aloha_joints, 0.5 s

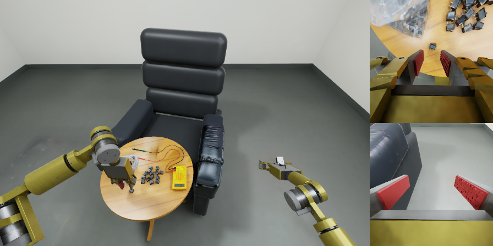R joints -100 90 -105 102 -20 -45 -158, 571 -430 56, 75 -3 -66, -2 -100 1, 83. L joints -116 -80 146 -96 -28 102 -55, 429 267 80, 0 1 -100, -5 -100 -1, 35. Torso joints 134. Base. Camera 61 0 839, 71 0 -70, 0 -100 0
[-2.032, -1.397, 2.555, -1.669, -0.482, 1.779, -0.966, 0.42, -1.754, 1.578, -1.827, 1.772, -0.353, -0.790, -2.754, 1.00, 0.134, 0.000, 0.000, 0.000]

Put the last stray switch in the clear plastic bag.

[-2.044, -1.380, 2.601, -1.620, -0.502, 1.700, -0.761, 0.44, -1.754, 1.578, -1.827, 1.772, -0.353, -0.790, -2.754, 1.00, 0.134, 0.000, 0.000, 0.000]
